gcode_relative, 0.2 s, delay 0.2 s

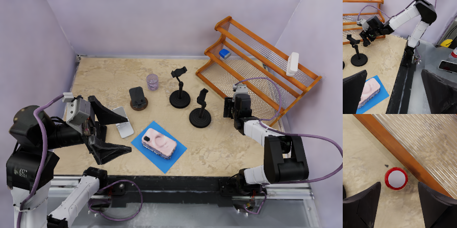R 362 -305 62, 78 -14 -61, -8 -99 12, 62. L 65 130 448, 22 -97 -7, -96 -23 18, 89. Camera -152 11 957, 48 -1 -88, 0 -100 1

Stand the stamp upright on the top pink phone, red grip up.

T1 G91 G1 X0.1 Y-0.2 Z-0.4 A-0.3 B-0.1 C-0.1 S62.4
T2 G91 G1 X0.0 Y0.0 Z0.0 A0.0 B0.0 C0.0 S88.8
